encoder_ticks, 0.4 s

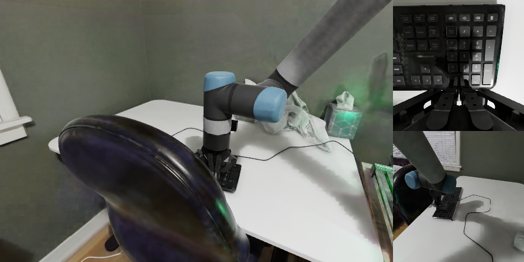R joints -184 -64 120 -145 -90 74, 514 101 42, 0 0 -100, -98 -22 0, 1. Camera 295 558 429, 48 -77 -43, -85 -53 0
-42,1314,3408,401,1022,2888,1

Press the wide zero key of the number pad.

-42,1320,3409,393,1022,2888,0
